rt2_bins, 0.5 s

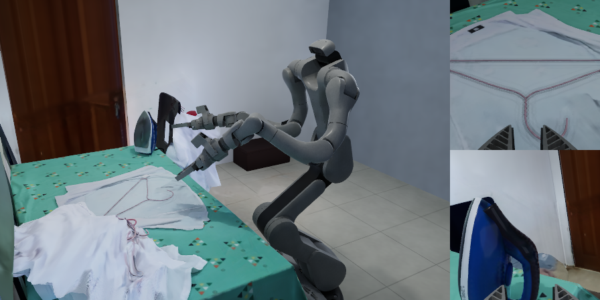R 414 -572 161, 79 -58 -21, -62 -77 -18, 43. L 532 78 137, 66 -40 -64, -52 -85 0, 25. Base. Camera 840 1623 825, -29 -89 -34, -95 31 0

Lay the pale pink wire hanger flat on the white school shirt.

1 128 128 128 128 128 128 160 128 128 128 128 128 128 200 128 128 128
